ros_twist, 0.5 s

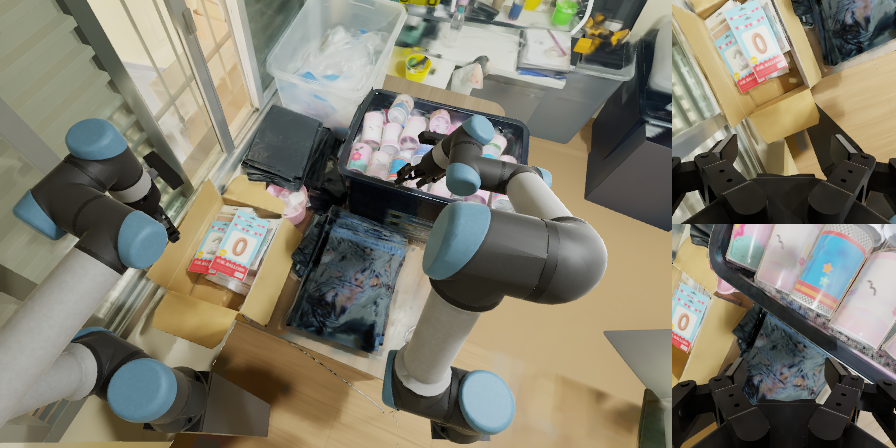R 598 -246 434, 9 43 -90, 24 -88 -40, 73. L 327 352 620, 1 2 -100, -66 -75 -2, 85. Camera -81 -48 1362, 50 1 -87, 3 -100 0

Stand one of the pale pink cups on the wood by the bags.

right_twist: {linear: {x: 0.093, y: -0.166, z: -0.006}, angular: {x: -0.73, y: -0.10, z: -0.84}}
right_gripper: {position: 0.073}
left_twist: {linear: {x: 0.000, y: 0.000, z: 0.000}, angular: {x: 0.00, y: 0.00, z: 0.00}}
left_gripper: {position: 0.085}
